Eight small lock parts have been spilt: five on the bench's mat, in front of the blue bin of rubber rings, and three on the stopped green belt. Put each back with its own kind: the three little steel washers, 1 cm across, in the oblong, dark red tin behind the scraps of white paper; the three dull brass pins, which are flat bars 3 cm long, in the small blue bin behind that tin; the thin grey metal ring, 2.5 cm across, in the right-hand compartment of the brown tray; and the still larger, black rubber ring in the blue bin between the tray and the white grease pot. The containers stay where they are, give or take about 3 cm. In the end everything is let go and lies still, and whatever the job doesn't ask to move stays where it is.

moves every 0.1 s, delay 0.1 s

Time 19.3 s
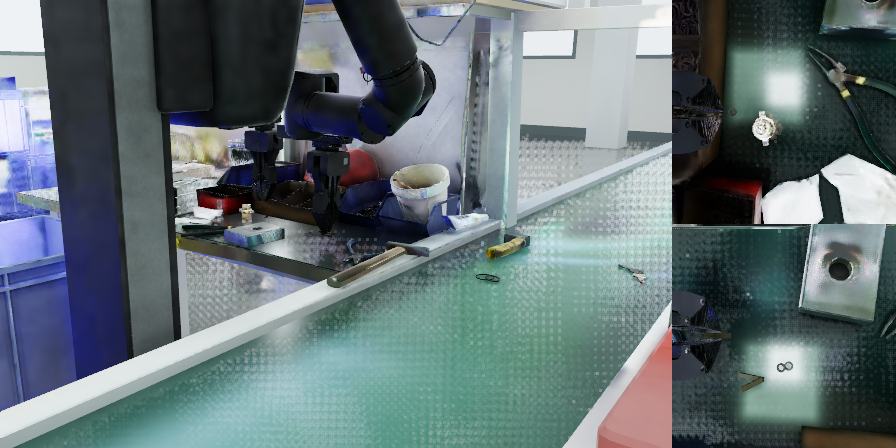C513 R497580579498600498558503582005e525508510 L458575637500600500421500561000e395470614

R502500501
hold
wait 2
R501501501 L500504500500500500523
R501502501 L500508500500500500523
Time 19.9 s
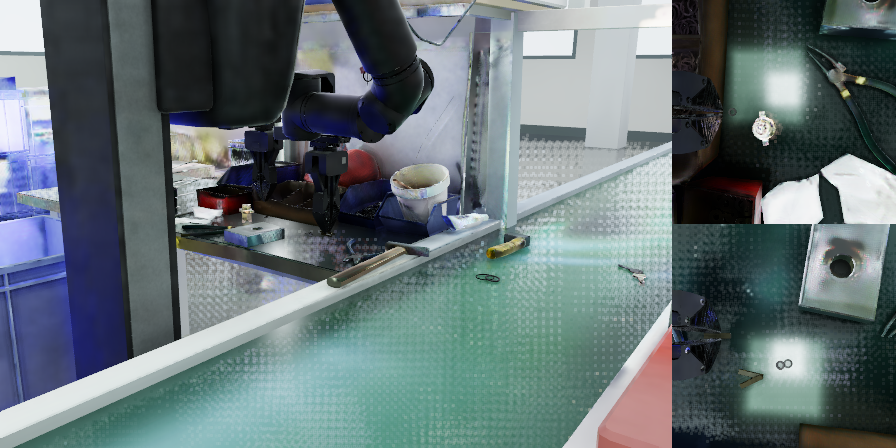C513 R498580579500600499557501582005e525508511 L458575637500600500421500561001e396470614

R500502500 L500511499500500500520
R499502499 L500511499500500500508
R499502499 L500511499
R498503499e503497503 L500511500
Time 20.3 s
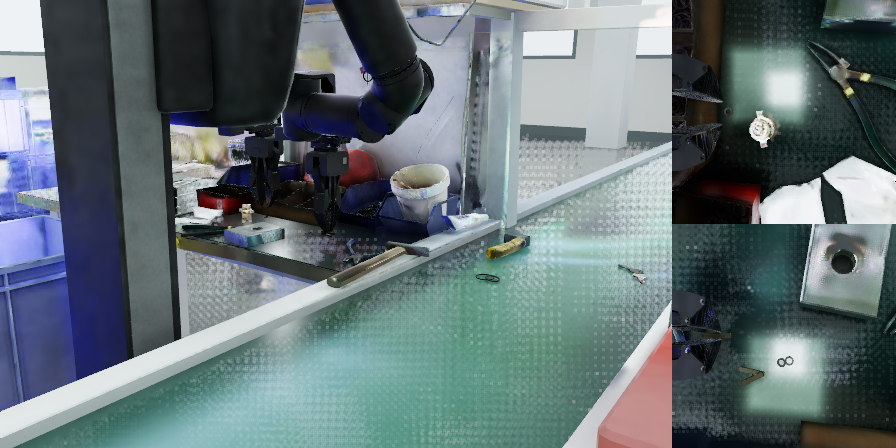C513 R499580580501600499557500582005e525508511 L458579637500600500421500561022e397472614

R499503499e504496503 L499512499
R501501500 L499512499
L499510499
R499501500 L500507499
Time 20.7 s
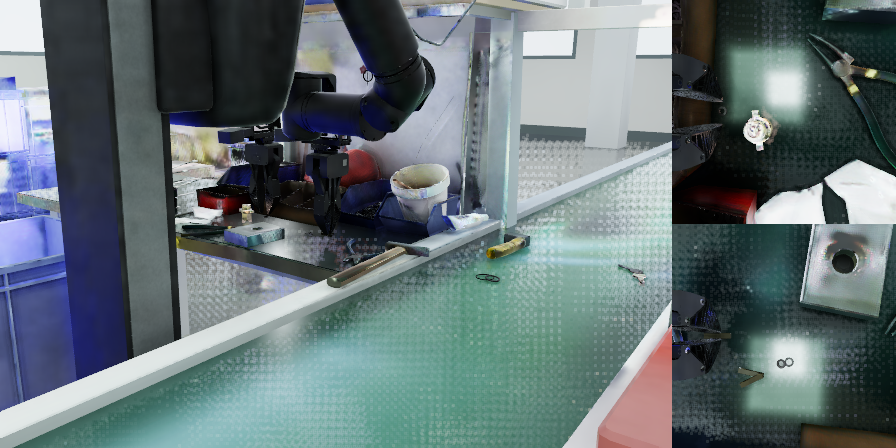C513 R498581579500600499557501582005e525507512 L458583637500600500421500561022e398473614

R498502500 L500505499
R498502499 L500504499
R499506499 L500502500
R499509499
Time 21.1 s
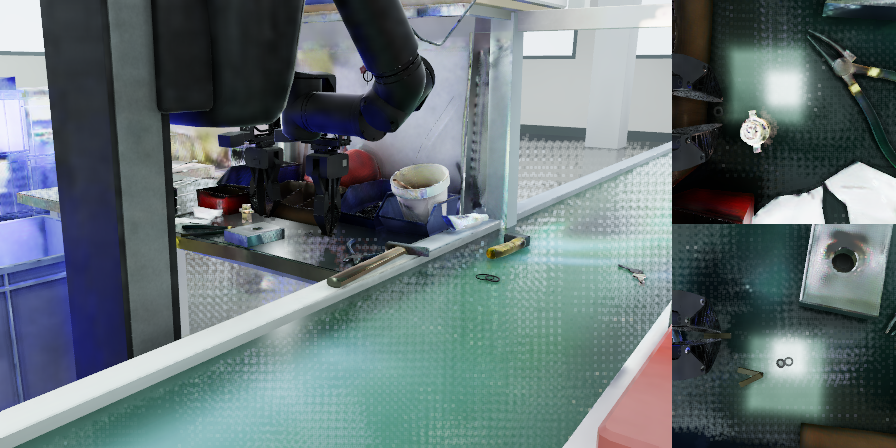C513 R499582580501600499557500582005e525507512 L458585637500600500421500561022e399474613

R499507498499501501514 L500501500500500500477
R498502499499501501509 L500501499500500500477
R498498500500500501507 L499496500500500500485
R498496499 L499492500500500500492
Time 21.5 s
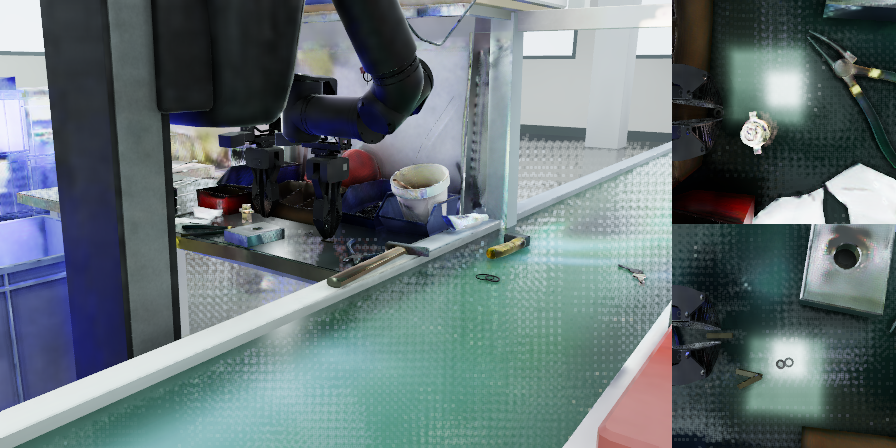C513 R498583579500600499557501582012e525507511 L458585637500600500421500561009e399474613

R499495500e506495505 L500489500500500499492
R501495501e506494506 L501488501500500499492
R501496502 L501492501
R500497500 L502492501
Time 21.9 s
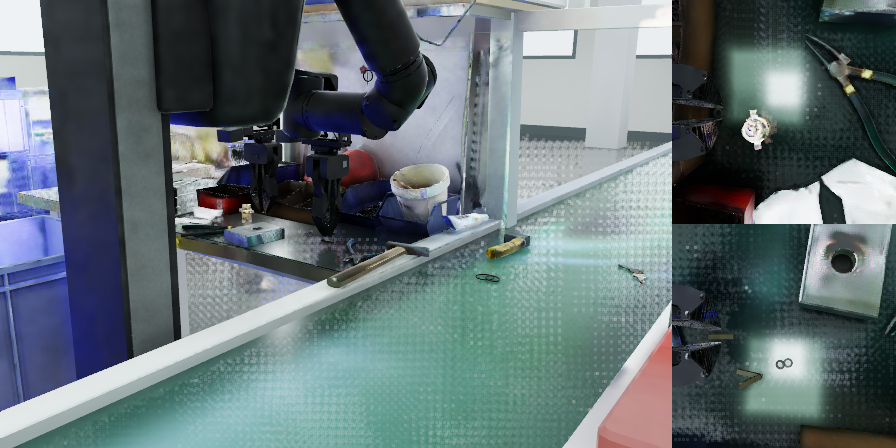C513 R498582580499600499557501582013e526506512 L458582637500600500421500561009e397473614

R499497499 L501491500
R500497500 L501491501
R500497500 L501492501
R500497500 L501492501
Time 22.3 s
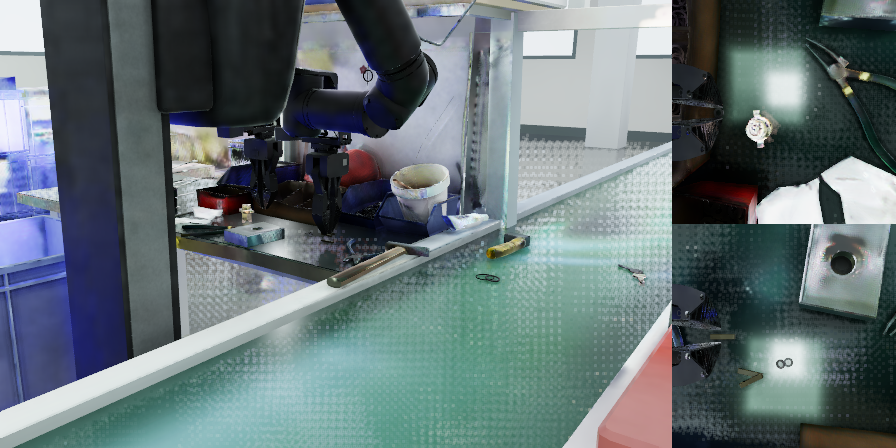C513 R498581579499600499557501582013e527506513 L458579637500600500421500561009e396472614

R500497500 L501492501
R500497500 L501494501
R500498500 L502494501
R500498500 L502494501
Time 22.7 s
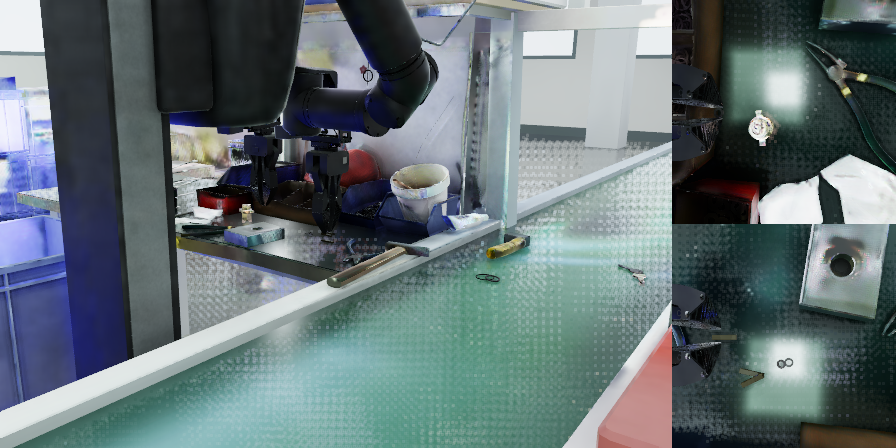C513 R498580579499600499557501582013e527505513 L458577637500600500421500561009e396471614

R500498500 L501494501
R500498500 L501494500
R500498500 L501495500
R500498500e503496504 L501495501
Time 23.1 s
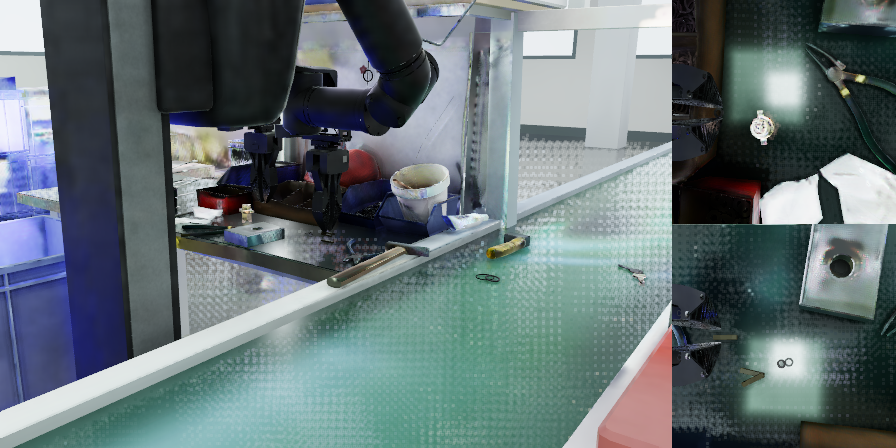C513 R498579579499600499557501582013e528505513 L458576637500600500421500561009e395470614

R500494501500500500523e505493506 L501492501
R500489501500500499523 L501489501
R500492501500500500518 L502492501
R499497501500499500508 L501496501
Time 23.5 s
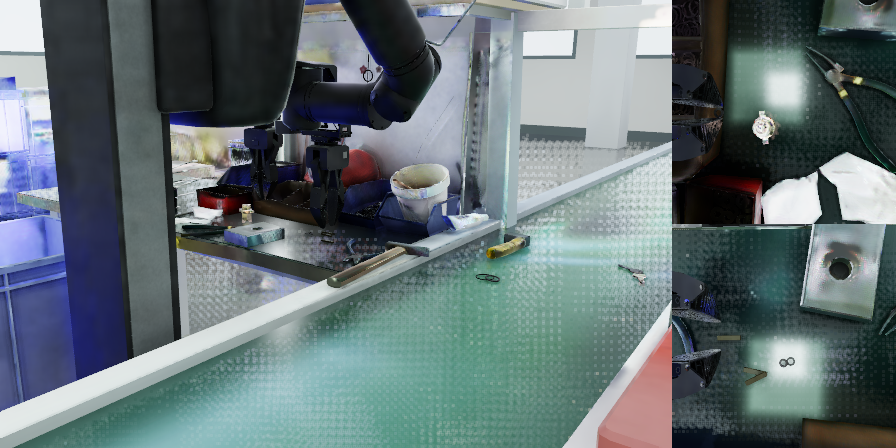C513 R498577579500600499558501582031e529503515 L458573637500600500421500561009e395469614

L501498500
L501498500
L501498500
L501498501
hold
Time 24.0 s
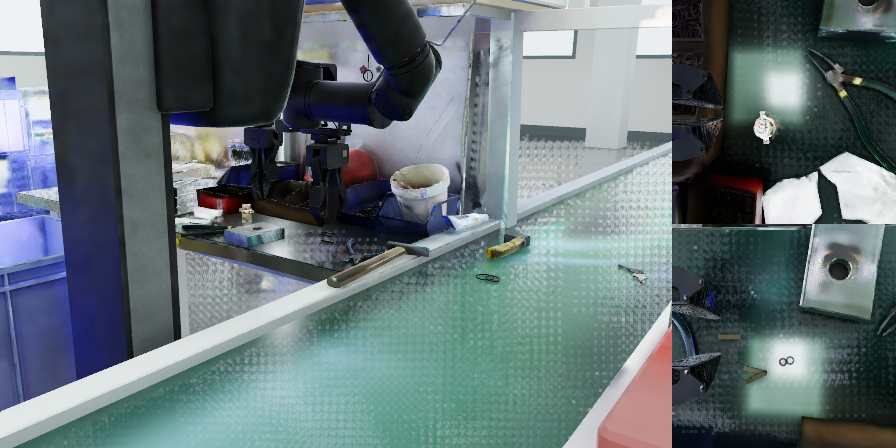C513 R498576579500600499557501582035e530502515 L458573637500600500421500561009e394469614

hold
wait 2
R501500500e501501498
R502500498501497501500e504503493
R504500496501495503500e509506485
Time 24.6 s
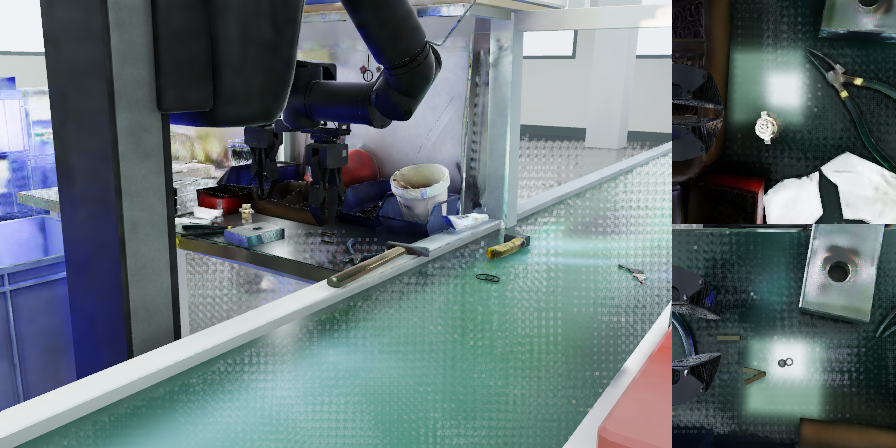C513 R498576579499600499556501583035e530503514 L458573637500600500421500561009e394469614

R507501492501493504500e513509477
R510499489502491505500e515510471
R515497486503490504500e518511464
R522495484504489502500e519509459
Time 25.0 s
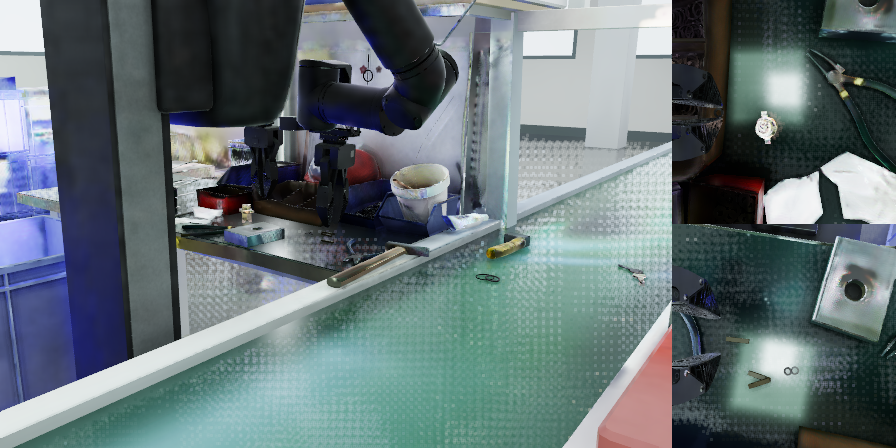C513 R501576576495600501545501589035e535506505 L458573637500600500421500561009e394469614

R527492480504487501500e519507455
R533490476504486498500e519505451
R539487474504486495500e518501450
R541485471504485492500e518497450
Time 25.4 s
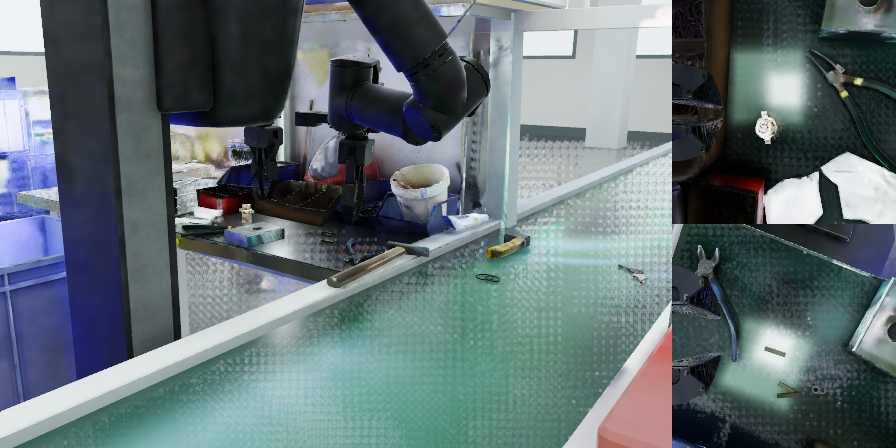C513 R513572568496600506525495597035e542508487 L458573637500600500421500561009e394469614

R544482469504485490500e517493450
R543481467502485488500e515490453
R541480468501485487500e513487458
R536479471501486486500e512486463
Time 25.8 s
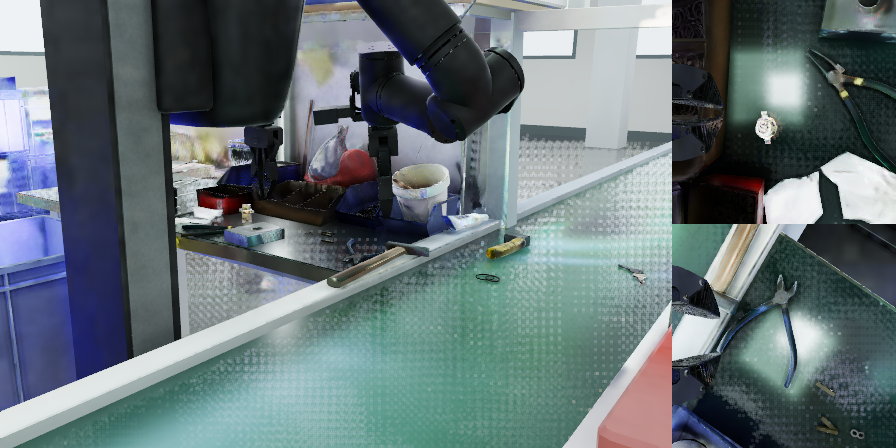C513 R530565555510599510500490599035e548505468 L458573637500600500421500561009e394469614

R532480474500488487500e510486468
R525483478499489489500e507487475
R520487484499492491500e505490481
R512492490500496494500e503494489
